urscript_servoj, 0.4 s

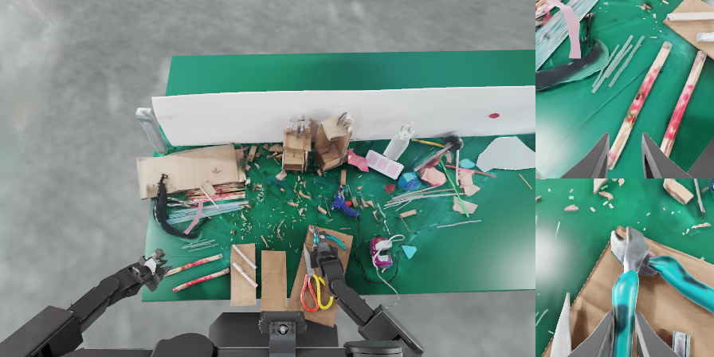R joints -6 29 40 -107 -25 -32 50, 388 -167 26, 65 12 -75, 18 -98 0, 17. L joints 42 -89 -83 107 61 -16 -9, 300 369 125, 46 -46 -76, -71 -71 0, 25. Camera 60 31 1271, 45 -1 -90, -1 -100 0
servoj([-0.0981, 0.4999, 0.7049, -1.8612, -0.4277, -0.5643, 0.8706]) # right
rq_move(211) # right
servoj([0.7288, -1.5528, -1.4559, 1.8743, 1.0617, -0.2750, -0.1553]) # left
rq_move(191) # left

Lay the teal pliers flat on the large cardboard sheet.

servoj([-0.0982, 0.4979, 0.7062, -1.8612, -0.4275, -0.5645, 0.8707]) # right
rq_move(180) # right
rq_move(188) # left
